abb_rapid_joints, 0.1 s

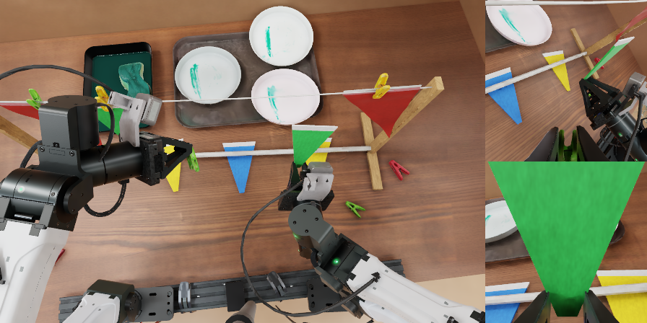R joints 46 56 9 24 42 24, 267 -139 145, 96 1 -29, -3 -99 -13, 21. L joints -11 66 68 -51 42 -10, 260 85 308, 35 -76 -55, -45 -65 61, 12. Camera 50 -6 853, 32 -2 -95, -5 -100 0
T_ROB_R: MoveAbsJ [45.8,56.2,8.9,24.0,42.5,23.8], vmax, fine, tool0;
T_ROB_R: g_MoveTo 21.2;
T_ROB_L: MoveAbsJ [-11.5,65.6,67.7,-50.7,41.5,-9.5], vmax, fine, tool0;
T_ROB_L: g_MoveTo 12.1;

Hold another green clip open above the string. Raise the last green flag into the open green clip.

T_ROB_R: MoveAbsJ [42.6,62.3,8.5,35.2,43.2,14.6], vmax, fine, tool0;
T_ROB_R: g_MoveTo 10.8;
T_ROB_L: MoveAbsJ [-18.7,73.9,75.1,-44.6,45.2,-0.7], vmax, fine, tool0;
T_ROB_L: g_MoveTo 0.0;
